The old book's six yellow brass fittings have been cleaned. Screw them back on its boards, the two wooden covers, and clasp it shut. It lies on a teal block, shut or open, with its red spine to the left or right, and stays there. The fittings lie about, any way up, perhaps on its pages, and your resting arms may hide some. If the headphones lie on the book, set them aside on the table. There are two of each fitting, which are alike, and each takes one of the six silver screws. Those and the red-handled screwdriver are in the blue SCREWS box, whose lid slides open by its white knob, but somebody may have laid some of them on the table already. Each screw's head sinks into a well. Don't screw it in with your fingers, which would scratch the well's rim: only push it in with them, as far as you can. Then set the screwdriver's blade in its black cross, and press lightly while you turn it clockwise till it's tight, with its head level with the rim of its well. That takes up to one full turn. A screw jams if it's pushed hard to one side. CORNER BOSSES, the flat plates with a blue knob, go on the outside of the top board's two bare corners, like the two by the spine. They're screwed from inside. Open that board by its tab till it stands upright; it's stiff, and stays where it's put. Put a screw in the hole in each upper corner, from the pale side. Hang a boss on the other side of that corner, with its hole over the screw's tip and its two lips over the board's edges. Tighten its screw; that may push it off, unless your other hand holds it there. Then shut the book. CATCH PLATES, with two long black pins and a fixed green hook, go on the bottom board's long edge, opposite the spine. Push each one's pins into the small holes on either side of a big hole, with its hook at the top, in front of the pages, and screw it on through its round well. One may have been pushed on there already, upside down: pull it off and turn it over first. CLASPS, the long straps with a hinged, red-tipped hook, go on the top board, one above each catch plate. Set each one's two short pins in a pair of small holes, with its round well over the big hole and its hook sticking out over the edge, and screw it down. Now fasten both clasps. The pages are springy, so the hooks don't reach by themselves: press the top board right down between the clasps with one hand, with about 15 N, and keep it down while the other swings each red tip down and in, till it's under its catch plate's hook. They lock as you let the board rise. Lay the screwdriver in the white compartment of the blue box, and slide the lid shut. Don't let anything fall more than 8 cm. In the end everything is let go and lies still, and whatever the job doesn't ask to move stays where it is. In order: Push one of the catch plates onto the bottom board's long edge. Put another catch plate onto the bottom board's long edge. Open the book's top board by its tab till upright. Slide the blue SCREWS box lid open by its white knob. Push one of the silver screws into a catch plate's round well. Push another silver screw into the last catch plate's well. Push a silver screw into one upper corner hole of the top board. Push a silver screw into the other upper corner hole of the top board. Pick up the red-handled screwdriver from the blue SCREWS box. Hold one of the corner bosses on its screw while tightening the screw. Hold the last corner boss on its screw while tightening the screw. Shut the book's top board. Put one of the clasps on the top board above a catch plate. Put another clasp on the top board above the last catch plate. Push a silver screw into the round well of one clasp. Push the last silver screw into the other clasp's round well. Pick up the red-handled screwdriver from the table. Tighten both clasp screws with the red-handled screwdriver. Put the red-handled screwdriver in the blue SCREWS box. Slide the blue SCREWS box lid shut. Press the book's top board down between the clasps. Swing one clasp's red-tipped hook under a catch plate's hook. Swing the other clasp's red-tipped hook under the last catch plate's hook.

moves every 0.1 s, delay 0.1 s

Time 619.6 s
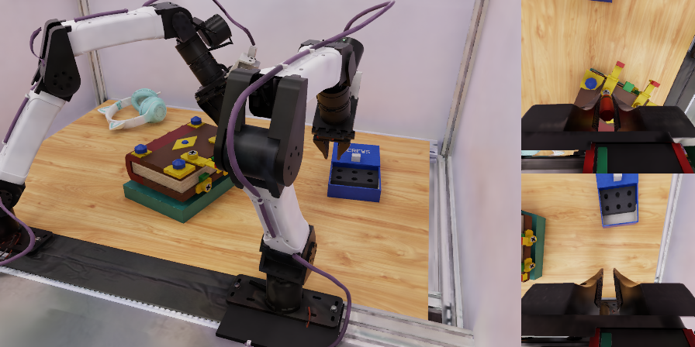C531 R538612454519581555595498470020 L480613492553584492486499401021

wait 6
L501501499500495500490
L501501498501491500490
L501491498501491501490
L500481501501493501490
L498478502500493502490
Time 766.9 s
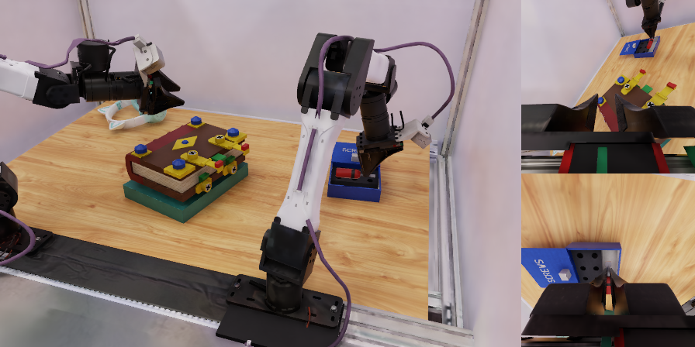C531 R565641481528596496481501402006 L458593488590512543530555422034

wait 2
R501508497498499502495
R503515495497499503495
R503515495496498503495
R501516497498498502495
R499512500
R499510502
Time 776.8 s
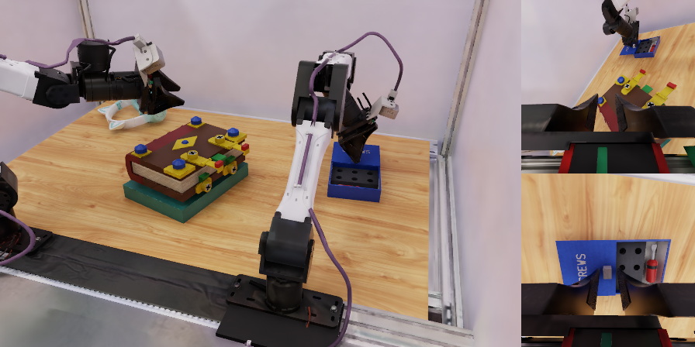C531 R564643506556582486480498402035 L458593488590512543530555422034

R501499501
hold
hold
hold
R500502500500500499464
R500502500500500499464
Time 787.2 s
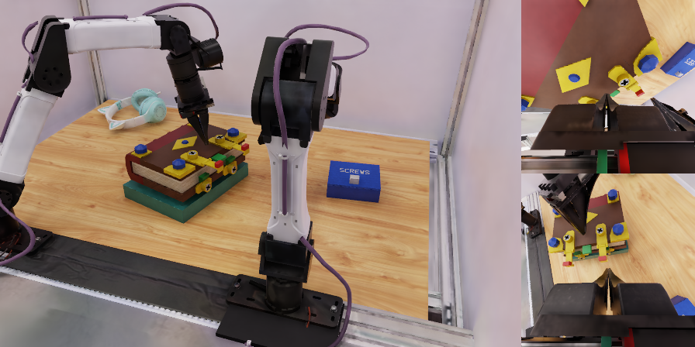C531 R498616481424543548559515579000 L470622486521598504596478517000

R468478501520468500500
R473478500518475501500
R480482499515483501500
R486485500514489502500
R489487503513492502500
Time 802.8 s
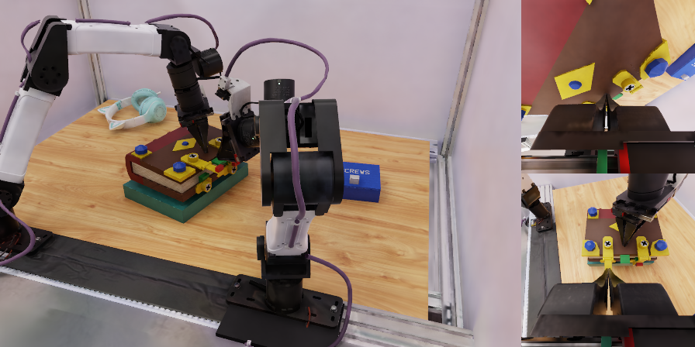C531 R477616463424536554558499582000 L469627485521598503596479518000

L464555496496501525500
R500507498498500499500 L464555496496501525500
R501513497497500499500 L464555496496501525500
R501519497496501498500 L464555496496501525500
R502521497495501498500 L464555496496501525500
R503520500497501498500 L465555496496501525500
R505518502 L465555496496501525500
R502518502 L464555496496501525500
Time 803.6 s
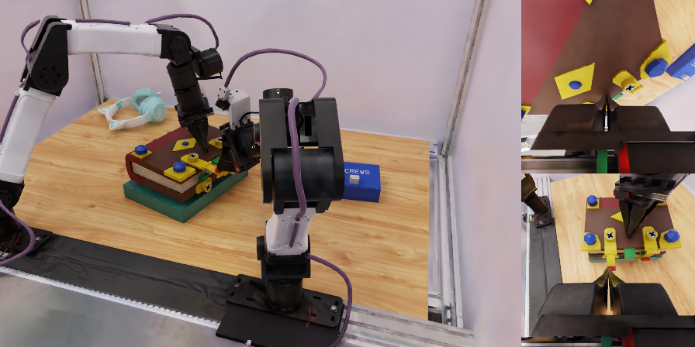C531 R478623461425540553558503581000 L469627485521598503596479518000

R498517503502500500500 L464555496496501525500
R495516504503499500500 L464555496496501525500
R495514507504499500500 L465555496496501525500
R493511510504499500500 L465555496496501525500
R493510511504500501500 L464555496496501525500
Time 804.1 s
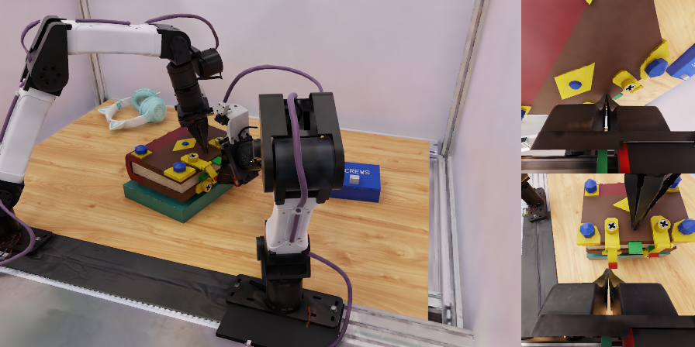C531 R477630461425540552558502582000 L469627485521598503596479518000

R495505510503500501500 L464555496496501525500
R495503510504501501500 L464555496496501525500
R495502510504501500500 L465555496496501525500
R494504509503500500500 L465555496496501525500
R496503507 L464555496496501525500
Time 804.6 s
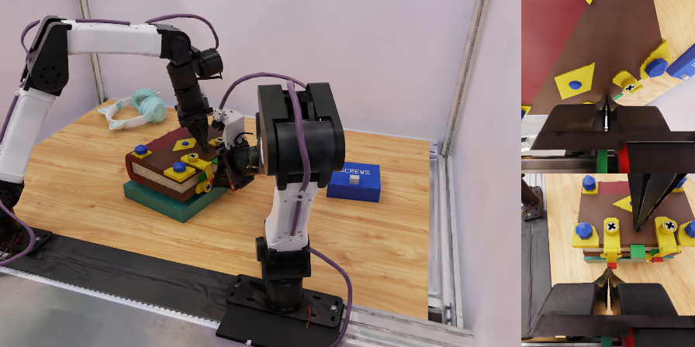C531 R474633463424538553557500582000 L469627485521598503596479518000

R497501508502501501500 L464555496496501525500
R496499508503501501500 L464555496496501525500
R494499509503500501500 L464555496496501525500
R494499508503500500500 L464555496496501525500
R496498507 L465555496496501525500
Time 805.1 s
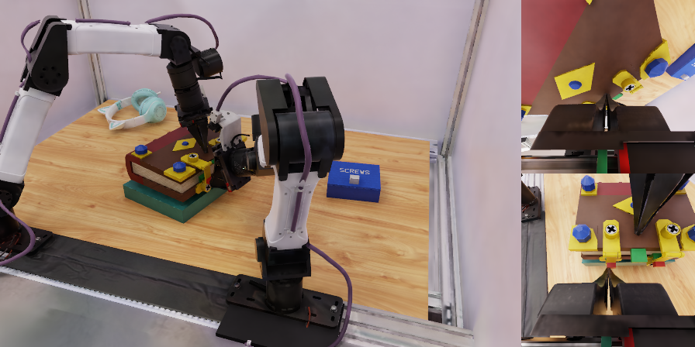C531 R472634464424537553557499582000 L469627485521598503596479518000

R498497505 L465554496496501525500
R499496505 L465555496496501525500
R499496505 L464555496496501525500
R499496505 L464555496496501525500
R499496505 L464555496496501525500
R499496505 L464555496496501525500
R499496505 L464555496496501525500
R504494501 L473543500497500519500
R509491498 L482530503499499513500
R511490496503500501500 L485526504499499511500
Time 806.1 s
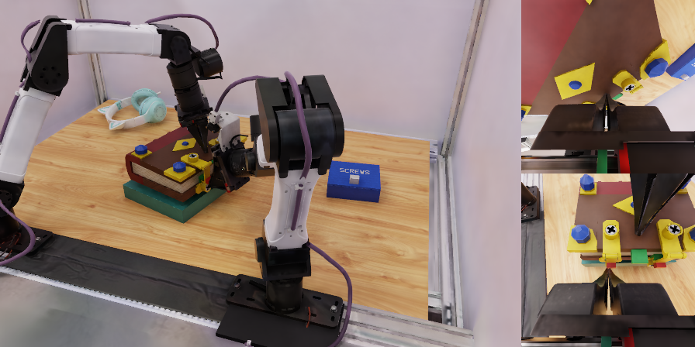C531 R472635465424538553557500582000 L469627485521598503596479518000

R513490493 L491517505499499507500
R515496490500499500500 L496509505500498503500
R511503488497499499500 L501500505500498500500
R506506488496498499500 L505491505501498497500
R502507489496497500500 L503486504500498498500
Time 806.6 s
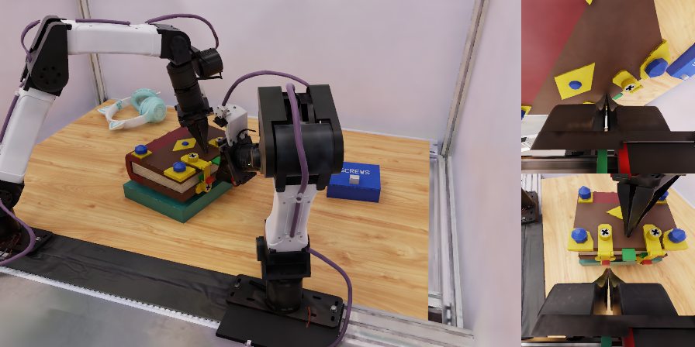C531 R476630465425534557559495580000 L469627485521598502596479518000

R502507491496497500500 L501481503499498500500
R502507492497498500500 L501477503
R502506493497498500500 L498478501
R502505494497499500500 L495484500498499503500
R501502496 L494489499498499504500
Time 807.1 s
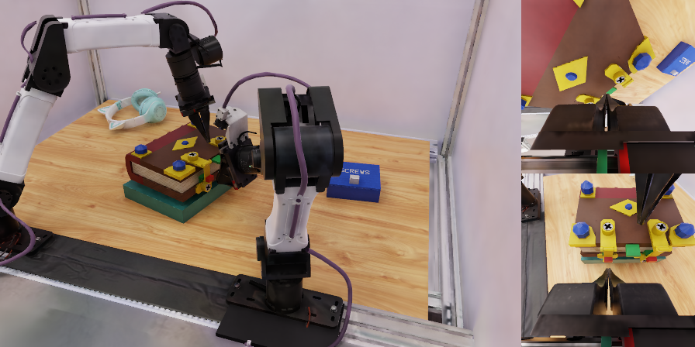C531 R476632463424536555558498581000 L470619486524597504595476518000

R500501498 L495493500498499503500
L494494499499500504500
L494493498499500504500
L494490498499501504500
L494490498500501505500
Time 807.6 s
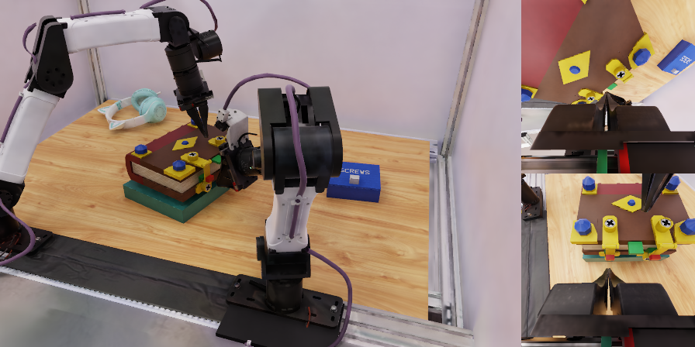C531 R476632462424537554557499582000 L470616486522597503596478518000

L494494498500501505500
L494498498500501505500
L493501500500500504500
L495501501500500503500
L496500502
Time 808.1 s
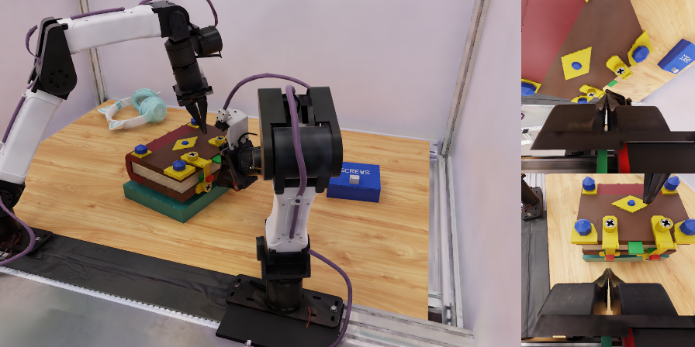C531 R476632462424536554557499582000 L469615485521598502596479519000

L496500501
L497500502
L498500502
hold
hold
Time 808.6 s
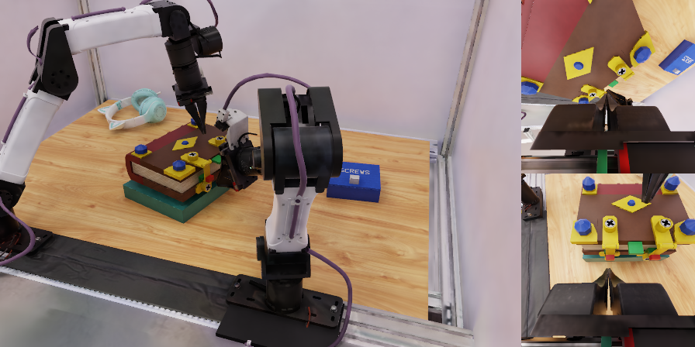C531 R476632462424536554557499582000 L468615486519598502596481519000

hold
hold
hold
R506497500500502500540 L487498504502501500500
R511494500499505499540 L473496509504502501500
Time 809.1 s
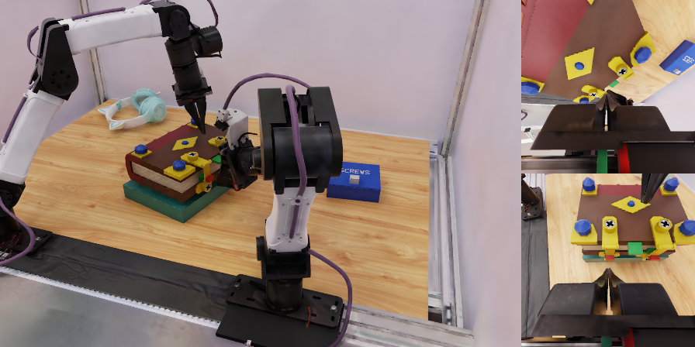C531 R476632463424536554557498582006 L468615486519598502597481518000

R515492500498507499540 L459495512506503501500
R512495499496506499522 L464487513507502498500
R514496499495507498518 L465480513509503495540
R516495501494509498510 L466481512510504495540
R519491503495510498500 L459488511510505498540
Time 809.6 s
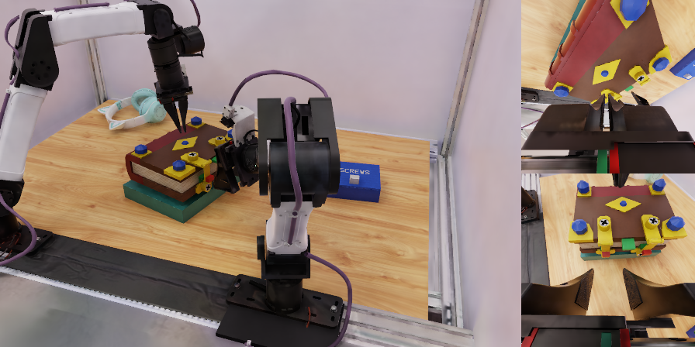C531 R481630462428537559563499578059 L454615489515599505598485515037

R524487502494513498500 L456490513510506499523
R528489498491515498500 L455490515512507499519
R531490495489517498500 L455491514512507499510
R531492494488517498500 L455492513513508499500
R530494493487517498500 L455493513513508500500
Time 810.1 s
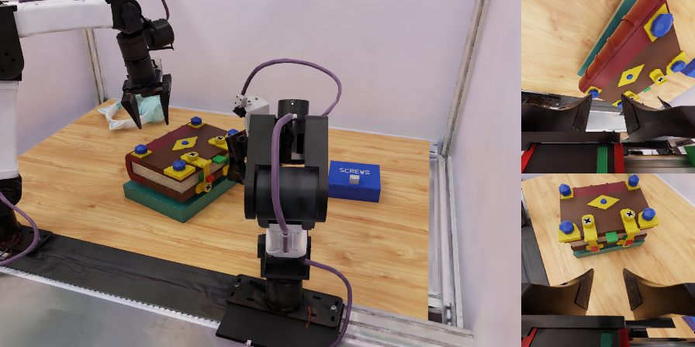C531 R491624462440541569575499566059 L435613493513598513599486507059

R530496492486517498500 L455495514514509500500
R529495492487518498500 L455497514515509501500
R529494492487518498500 L455499513515510501500
R529494493488518498500 L456499513516511501500
R529495493487518498500 L456500514517511501500
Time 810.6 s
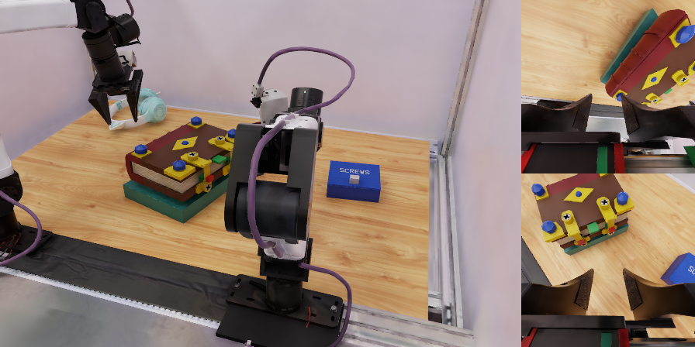C531 R501621460455550574587503550059 L417612496512596525599489497059

R529496494487519498500 L456501515517512502500
R528497494487519499500 L457501515518512502500
R528496494487519499500 L458502515518513502500
R530495494487520499500 L458502515518513501500
R528494495488519498500 L461501515517513501500
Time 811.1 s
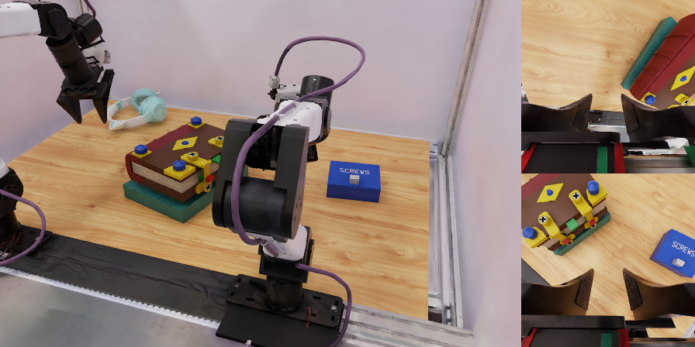C531 R511619459472559576595506530059 L398613499511592539599494485059

R527494495488519498500 L463499516517514501500
R527494494488518498500 L465497517516515501500
R528494494488519498500 L465497517515515502500
R533492493488522498500 L480497514512513500500
R536491493487524497500 L495499510509511499500
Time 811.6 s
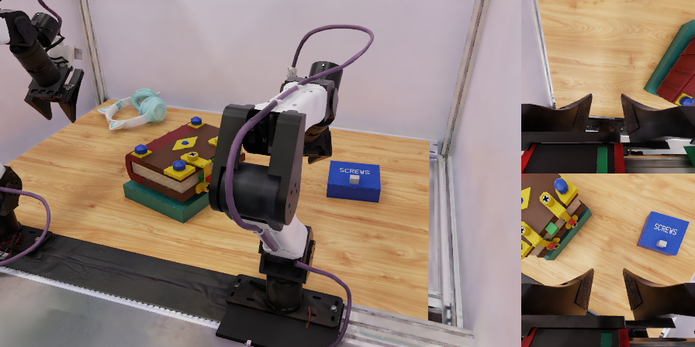C531 R520616458489568573599506510059 L379613503510586550597503477059

R528493493489519498500 L507500507506509498500
R527493493490518498500 L509501505505506497500
R524495492490517498500 L508501504504504496500
R525494492491517498500 L509501504504503496500
R521494494492514498500 L508500504504503496500
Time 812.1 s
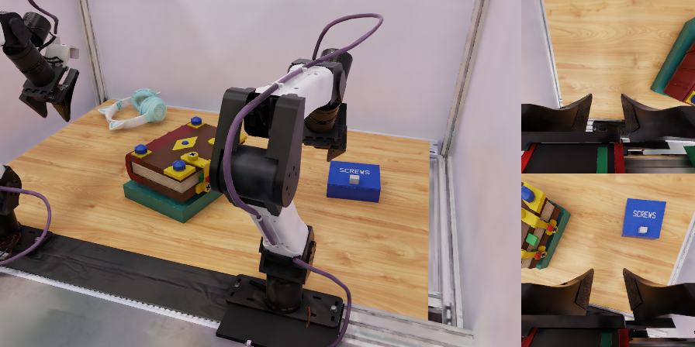C531 R529614457504574567600503491059 L379613504512585552596504471059

R518496493493513499500 L505498504503502497500
R515496493493511499500 L504498503502501498500
R514496493493511499500 L502499501
R514496493493510499500
R514496493494510499500
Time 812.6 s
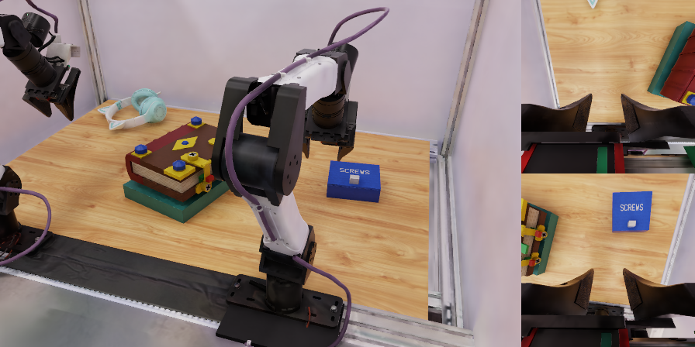C531 R534613456512578561598501479059 L381612505516582554595502469059

R514497492494509499500
R512497493495508499500
R509497495496506499500
R506497496497504499500
R504496497497504499500
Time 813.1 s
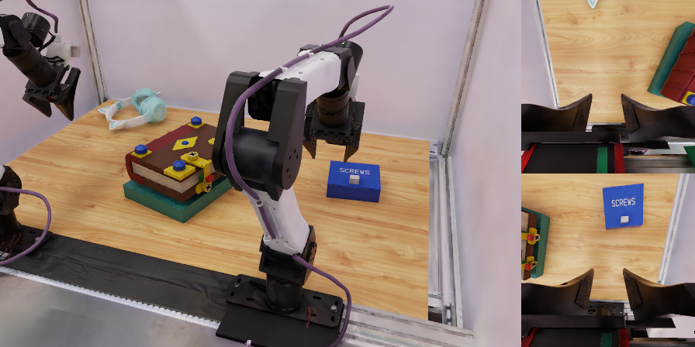C531 R536613455516580557596500473059 L381612505516582554595502469059

R504496497497503499500
R504496498498503499500
R503497498
R502500498
hold
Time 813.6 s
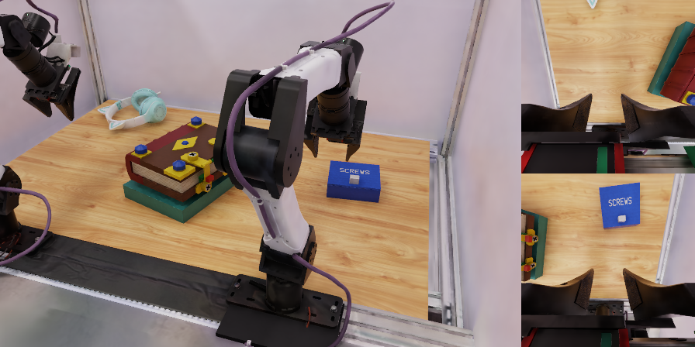C531 R537612454518581556596499471059 L381612505516582554595502469059

hold
hold
hold
hold
hold
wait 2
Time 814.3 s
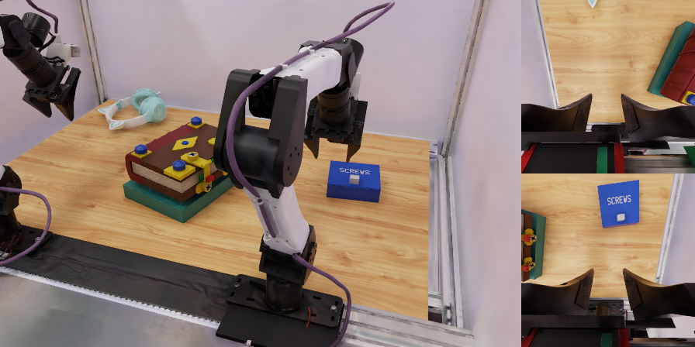C531 R538612454518581555595499470059 L381613505516583554595502469059

hold
hold
hold
hold
hold
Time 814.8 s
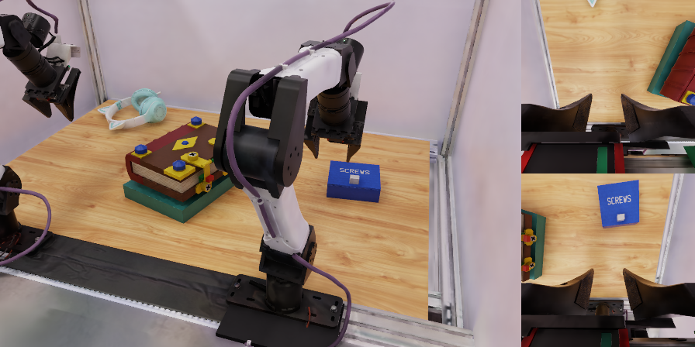C531 R538612454518581555595499470059 L381613505516583554595502469059

hold
hold
hold
hold
hold
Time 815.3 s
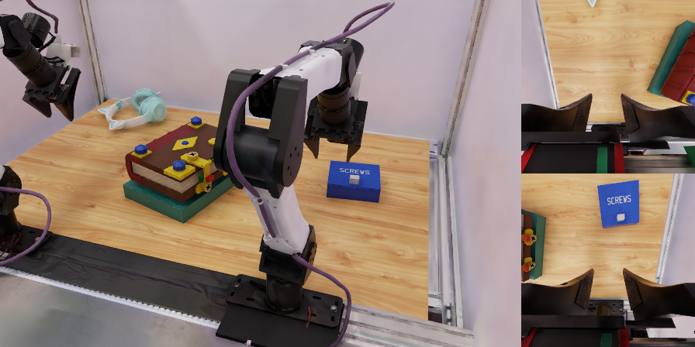C531 R538612454518581555595499470059 L381613505516583554595502469059

done
